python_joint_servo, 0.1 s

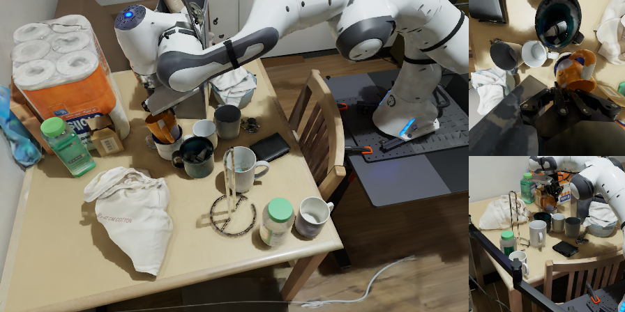R joints 10 56 -21 -52 7 103 63, 764 -60 142, -8 -17 -98, 93 35 -13, 9. Camera 692 619 802, -11 -58 -81, -98 19 -1
arm.servo_j([0.166, 0.985, -0.366, -0.916, 0.121, 1.799, 1.099])
arm.gripper.move(0.009)

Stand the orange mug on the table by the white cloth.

arm.servo_j([0.161, 0.992, -0.365, -0.892, 0.122, 1.776, 1.101])
arm.gripper.move(0.000)
